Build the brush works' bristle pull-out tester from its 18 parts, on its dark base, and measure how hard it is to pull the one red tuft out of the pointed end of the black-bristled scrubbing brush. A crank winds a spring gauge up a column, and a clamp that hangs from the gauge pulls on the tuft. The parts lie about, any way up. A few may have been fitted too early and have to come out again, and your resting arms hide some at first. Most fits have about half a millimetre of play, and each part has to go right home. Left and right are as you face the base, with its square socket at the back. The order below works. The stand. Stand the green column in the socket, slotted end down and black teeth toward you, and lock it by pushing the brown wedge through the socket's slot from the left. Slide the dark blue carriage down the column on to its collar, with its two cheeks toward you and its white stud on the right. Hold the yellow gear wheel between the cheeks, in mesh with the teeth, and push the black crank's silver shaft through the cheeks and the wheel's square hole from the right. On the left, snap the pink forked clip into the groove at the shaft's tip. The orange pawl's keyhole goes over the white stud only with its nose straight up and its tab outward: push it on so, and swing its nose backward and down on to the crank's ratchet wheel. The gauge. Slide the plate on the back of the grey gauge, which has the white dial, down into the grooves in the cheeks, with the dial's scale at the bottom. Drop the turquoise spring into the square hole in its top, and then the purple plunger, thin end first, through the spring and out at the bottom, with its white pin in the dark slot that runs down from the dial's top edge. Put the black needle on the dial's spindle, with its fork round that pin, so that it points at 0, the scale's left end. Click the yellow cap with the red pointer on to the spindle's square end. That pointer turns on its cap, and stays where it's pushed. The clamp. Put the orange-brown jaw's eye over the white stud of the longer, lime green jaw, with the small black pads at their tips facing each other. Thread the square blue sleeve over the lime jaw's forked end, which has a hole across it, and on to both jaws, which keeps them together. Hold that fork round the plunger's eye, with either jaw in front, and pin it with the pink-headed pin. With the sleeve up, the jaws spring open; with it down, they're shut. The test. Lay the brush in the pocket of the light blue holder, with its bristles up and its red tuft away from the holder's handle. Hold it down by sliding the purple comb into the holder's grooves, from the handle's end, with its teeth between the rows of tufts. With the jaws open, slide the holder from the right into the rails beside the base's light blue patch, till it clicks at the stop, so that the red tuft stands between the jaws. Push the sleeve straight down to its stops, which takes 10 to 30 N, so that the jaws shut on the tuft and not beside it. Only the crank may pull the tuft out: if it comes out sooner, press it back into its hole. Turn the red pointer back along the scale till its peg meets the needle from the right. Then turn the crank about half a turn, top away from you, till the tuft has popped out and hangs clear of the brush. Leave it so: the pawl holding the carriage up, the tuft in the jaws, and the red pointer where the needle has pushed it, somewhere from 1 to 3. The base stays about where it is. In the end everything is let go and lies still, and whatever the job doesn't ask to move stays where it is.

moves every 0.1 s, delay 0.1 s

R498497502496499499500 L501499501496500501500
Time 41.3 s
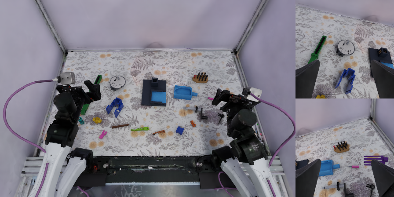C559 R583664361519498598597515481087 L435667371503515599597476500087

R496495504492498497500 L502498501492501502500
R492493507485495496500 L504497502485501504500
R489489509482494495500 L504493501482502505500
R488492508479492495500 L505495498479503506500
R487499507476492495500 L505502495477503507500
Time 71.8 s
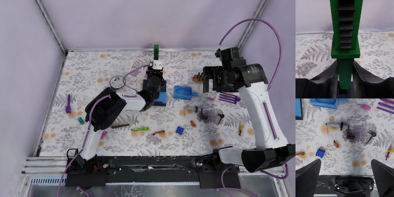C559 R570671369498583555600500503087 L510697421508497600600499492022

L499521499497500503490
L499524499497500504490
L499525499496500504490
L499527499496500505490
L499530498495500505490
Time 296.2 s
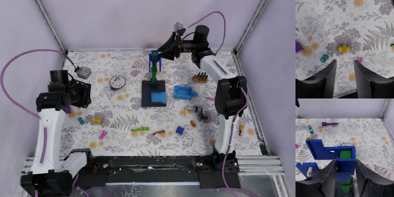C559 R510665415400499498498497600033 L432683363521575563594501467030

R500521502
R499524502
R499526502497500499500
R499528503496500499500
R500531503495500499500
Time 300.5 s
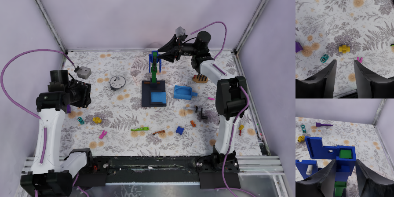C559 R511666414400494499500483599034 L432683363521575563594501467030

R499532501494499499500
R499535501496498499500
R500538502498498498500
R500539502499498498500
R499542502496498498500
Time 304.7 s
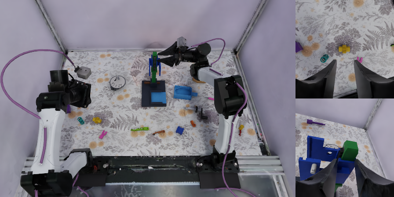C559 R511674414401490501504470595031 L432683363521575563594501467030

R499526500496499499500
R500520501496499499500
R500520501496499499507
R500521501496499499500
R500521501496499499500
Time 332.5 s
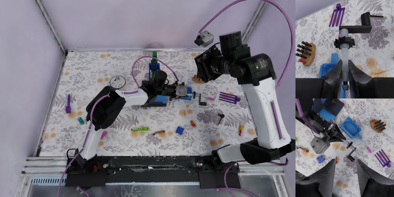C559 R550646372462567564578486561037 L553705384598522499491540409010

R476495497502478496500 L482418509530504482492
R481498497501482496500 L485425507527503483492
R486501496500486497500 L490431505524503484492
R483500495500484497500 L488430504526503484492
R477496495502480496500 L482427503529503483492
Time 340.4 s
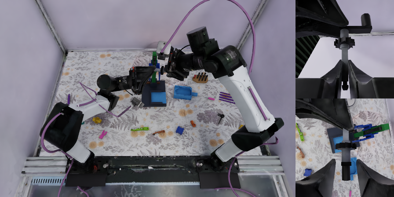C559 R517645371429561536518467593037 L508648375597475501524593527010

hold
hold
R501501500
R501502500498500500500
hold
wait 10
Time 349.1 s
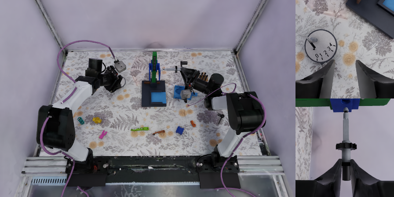C559 R540692408413502549498400500016 L461705400554565553563511423036

L481521477473488505500
L482519475473487506500
L481518473473487506500
L481517471473487507500
L481515470473488508500
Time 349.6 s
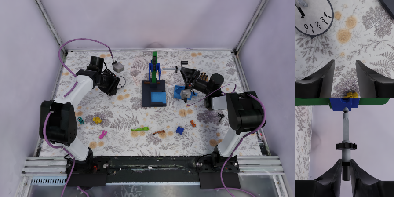C559 R540692408413502550498400499016 L454711393539583541574498433036

L480514469473488508500
L480512468473488509500
L480510466473487509500
L480508465473488510500
L480506464473488511500
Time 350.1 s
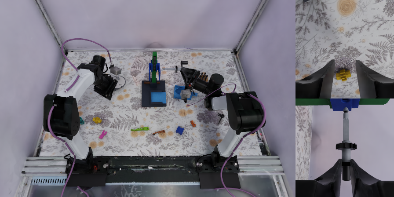C559 R540692408413502550498400499016 L447715385521595521584493446036

L480505464473488512500
L479504463473488513500
L479504463473489513500
L480503464474490513500
L485502470479492509500
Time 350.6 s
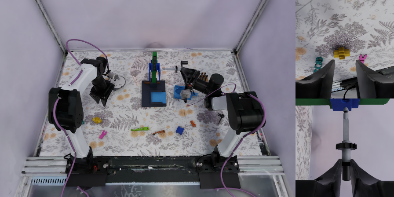C559 R540692408413502550498400499016 L439717377503600498591496458036

L488503473482493507500
L490503475485494506500
L491505478486494505500
L493505481487495503500
L496507482488496502500
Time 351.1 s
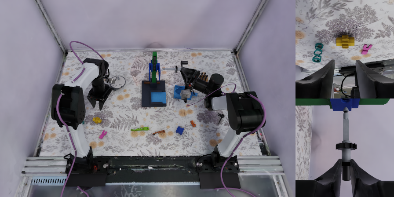C559 R540692408413502550498400499016 L435718371492599486593502463036

L497508482490496500500
L498509482491497500500
L498511481490497499500
L498511483491497499500
L500508487493497498500
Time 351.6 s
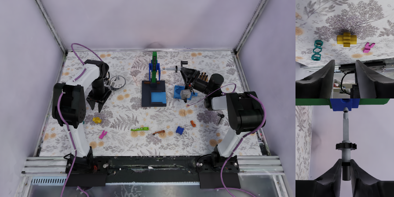C559 R540692408413502550498400499016 L433720369489598481593503464036

L500507488493497498500
L501506489493497498500
L501506488493497498500
L501506488493497498500
L501505489493497498500
L502503491495498498500
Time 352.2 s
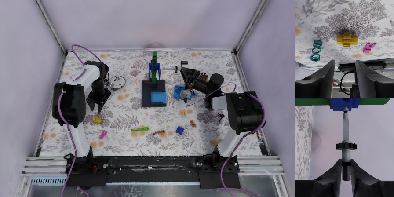C559 R540692408413502550498400499016 L433722368489597479594503465036

L502500493496499498500
L502498494
L502498496
L501499498
hold
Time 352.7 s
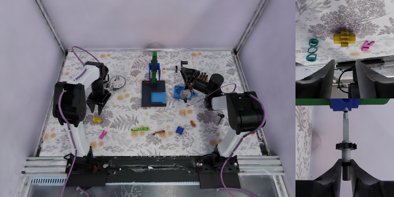C559 R540692408413502550498400499016 L433723366491596475594500466036

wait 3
L499508499
L498515497
L497520497501500501500
L498518502
L499516507504500500500
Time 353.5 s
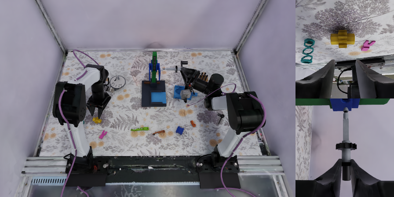C559 R540692408413502550498400499016 L432726362490595471594499466036

L499515508504500500500
L499515506504500500500
L498514505503500500500
L498513505503500500500
L499512506503500500500
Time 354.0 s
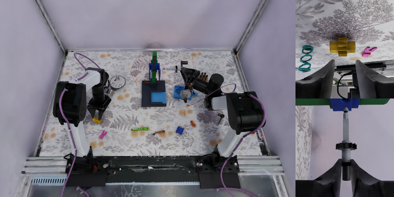C559 R540692408413502550498400499016 L432730362491596472594499467036

L499512506503500500500
L499510505503500500500
L499508506503500500500
L499506506503500501500
L499504506503500501500
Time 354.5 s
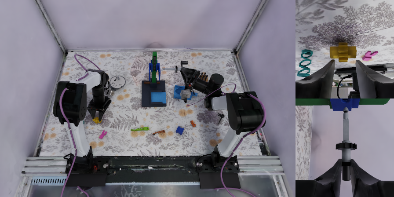C559 R540692408413502550498400499016 L432732362491596472594500467036

L499504506
L499504505
L500504505
L500503503
L500501502
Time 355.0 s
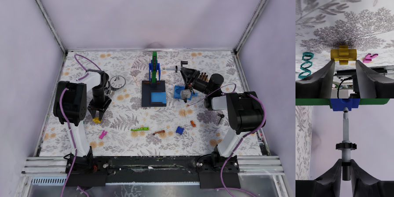C559 R540692408413502550498400499016 L432733363491596474594500467036

L499500501
hold
hold
L499499500500500500471
L499499500500500500471
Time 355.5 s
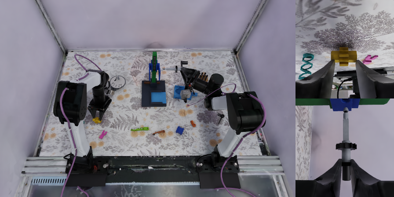C559 R540692408413502550498400499016 L432733363491596474594500467032

L499499500500500500480
L499499500500500500494
L499500500500500500494
L500499500500500500494
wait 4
L500496500
L500492500
L500482500
L500472500
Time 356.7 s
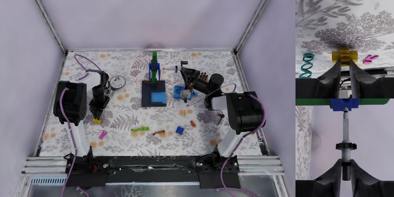C559 R540692408413502550498400499016 L432733363491596474594500467015

L503461505504502502490
L505454510509505504490
L509458514516508506490
L514464516520511508490
L518474518523512509490
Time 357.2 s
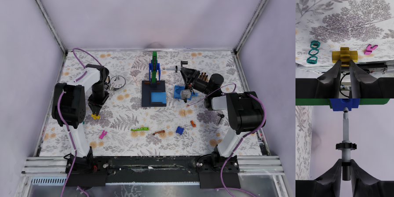C559 R540692408413502550498400499016 L433723366486597481593506464014

L519481523525511509490
L519486527527510507490
L520488529528509506490
L523488531530509505490
L527487533532508504490
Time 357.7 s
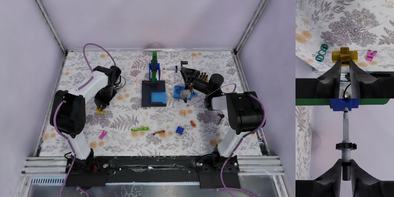C559 R540692408413502550498400499016 L440718371475597506585525453014

L530485534533507502490
L533483535534507500490
L535480535534506498490
L538478534535505497490
L541475533536504495490
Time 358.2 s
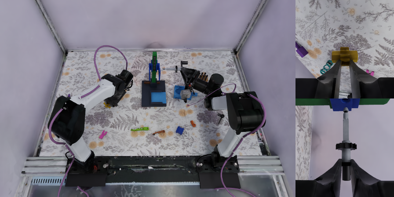C559 R540692408413502550498400499016 L450716378473589537577543453014

L543473532536504493490
L545470530536503491490
L546466528537502489490
L548464525537501487490
L549462522536501485490
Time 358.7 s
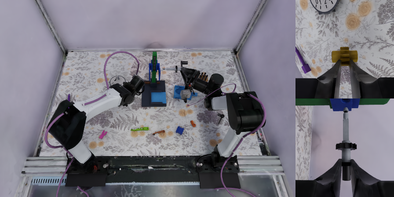C559 R540692408413502550498400499016 L464713384479574564575554462014

L550459519536500482490
L550457517535499480490
L550455512534498478490
L549453509534498476490
L548454504532497474490
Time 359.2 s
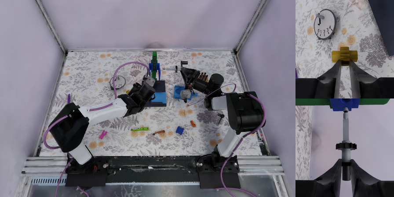C559 R540692408413502550498400499016 L480707387490552585580555475014

L545456500530497473490
L543456497529496471490
L542458495527496470490
L539462493524495469490
L537467491522495469490
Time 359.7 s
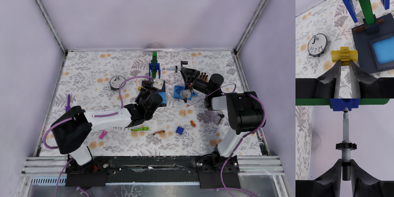C559 R540692408413502550498400499016 L495697385500527596590541489014

L532470492520495468490
L529473493519495467490
L522475503515496471490
L516477509512496475490
L511479513509498480490
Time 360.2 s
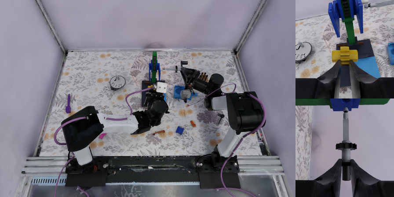C559 R540692408413502550498400499016 L505693383501508600598518497014

L509480511508498483490
L507480512506499486490
L508481512505500488490
L508480512505500489490
L510481511505501490490
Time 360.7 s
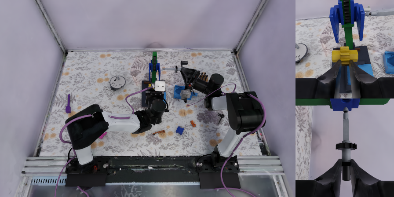C559 R540692408413502550498400499016 L505693386499504600599511501014

L511482511504502490490
L511483511504502491490
L511482509504502491490
L510483507504502492490
L511485504504503492490
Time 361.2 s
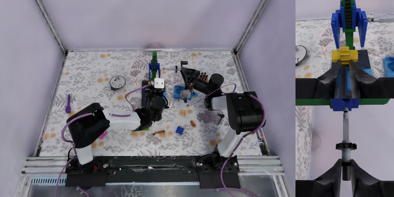C559 R540692408413502550498400499016 L505692389498504600600509502014

L510484504504503492490
L510484504504502492490
L510484503504502492490
L509485503504502493490
L506489502503501495490
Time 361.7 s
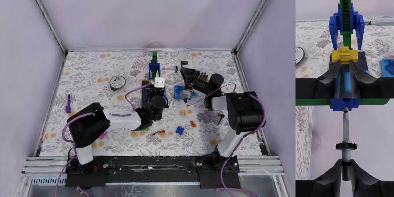C559 R540692408413502550498400499016 L506690390499502600600506501014

L503494501502501497490
L501498500
hold
L499502500
L499503500
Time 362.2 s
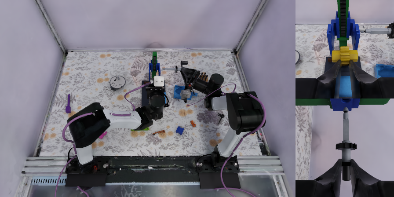C559 R540692408413502550498400499016 L507687390500499600600500500014

L499503500
L499502500
L499502500
L499502500
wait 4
L499502502
L498502505
L498502506
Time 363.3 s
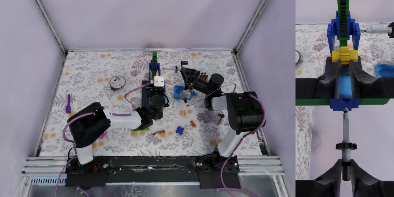C559 R540692408413502550498400499016 L507688390500500600600501500014

L499502504
L501500502
L502500500
L502499500
L502499500
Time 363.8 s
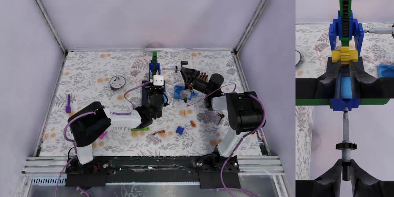C559 R540692408413502550498400499016 L507689392499500600600502501014

L502499500
L502499500
L502499500
L501498500
L501498500
L501498500
L501498500
L501498500
L501498499
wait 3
L500499499500507500490
L500499500500514500490
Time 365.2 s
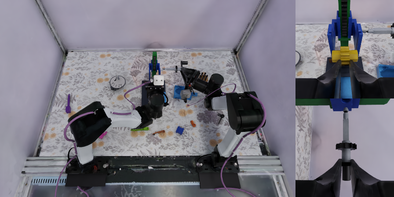C559 R540692408413502550498400499016 L507689392500500600600502500014

L499499499500513500490
L495496499500509500490
L498490498501505498490
L498490497501503498490
L495492498
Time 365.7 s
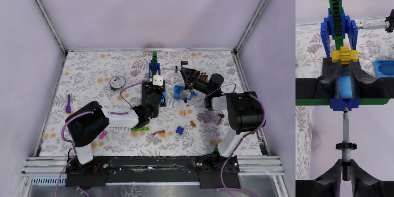C559 R540692408413502550498400499016 L508690393511502599599504489014

L494492499
L493494500
L494497501
L494502503
L494504503
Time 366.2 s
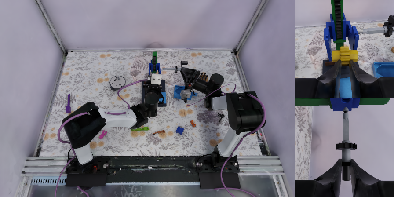C559 R540692408413502550498400499016 L507687393512500599599502488014

L495504503
L496502502
hold
hold
hold
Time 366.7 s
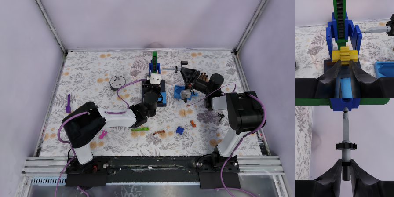C559 R540692408413502550498400499016 L506688394512501599599502488014

hold
L498501501
L499500502
L500500503500498500490
L501500504500496500490
L502500504500494500490
L503500505500493500490
L504500506500491500490
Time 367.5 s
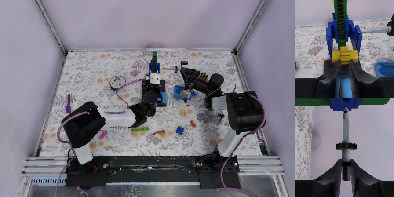C559 R540692408413502550498400499016 L506688394512500599599502488014

L505504507500490501490
L505509507499490502490
L505511506498491503490
L504511504498493503490
L504510502498495503490
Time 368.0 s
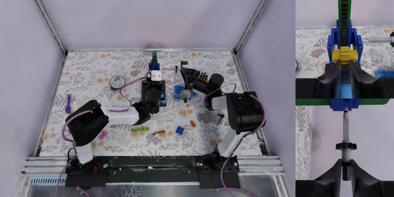C559 R540692408413502550498400499016 L506686397504499600600500496014

L504511500498496503490
L504511500498497503490
L504511500498497503490
L504511500498497503490
L503510500498497503490
L502508499498498502490
